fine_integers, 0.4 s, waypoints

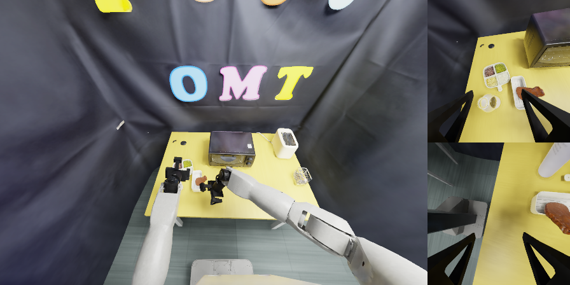R 466 81 151, -21 42 -88, 97 19 -15, 89. L 591 270 261, 79 5 -62, -4 -99 -13, 89. Base. Camera 161 59 995, 66 0 -75, 0 -100 0
46610,8131,15135,-17404,-20287,-2610,8906,59102,26975,26103,-27296,1381,-13244,8916,0,0,0

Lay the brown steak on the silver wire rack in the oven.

46591,8153,15151,-17414,-20275,-2628,8906,59103,26975,26105,-27291,1381,-13254,8916,2066,155,0
